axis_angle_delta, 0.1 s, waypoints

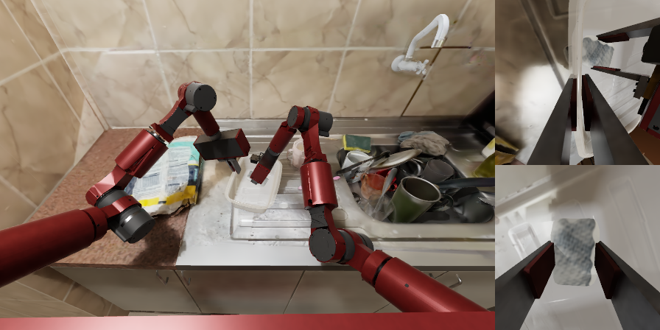R 617 -40 17, 15 31 -94, 90 -44 0, 41. L 606 33 66, -4 -38 -92, -30 -88 38, 5. Base. Head 0 45. Camera 96 -2 586, 71 0 -70, -1 -100 0

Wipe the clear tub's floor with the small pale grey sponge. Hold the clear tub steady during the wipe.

right position: -1.2 0.2 0.0; rotation: -0.32 0.58 0.75 0.3; gripper: 3.0
left position: 0.0 0.0 0.1; rotation: -0.10 -0.99 0.08 0.1; gripper: 0.0
base: -0.1 -0.1 0.0
head: 0.0 -0.2
